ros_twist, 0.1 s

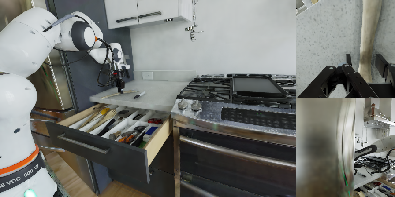R 659 367 21, -3 -1 -100, 30 95 -2, 46. Camera 13 -510 312, 69 64 -32, 66 -75 -8

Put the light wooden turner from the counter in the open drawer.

twist: {linear: {x: 0.000, y: 0.000, z: 0.000}, angular: {x: 0.00, y: 0.00, z: 0.00}}
gripper: {position: 0.046}
